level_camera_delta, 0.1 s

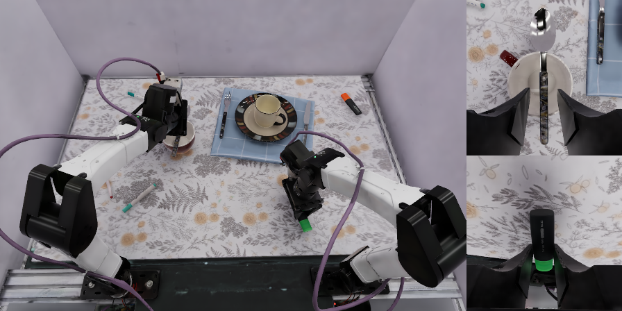R 202 789 284, -1 100 6, 96 0 28, 26. L -167 698 529, 6 65 75, 100 0 -9, 36. Camera 831, 1 86 52, 100 -1 0

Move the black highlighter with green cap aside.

R528498506500498500474 L500500500500500500501
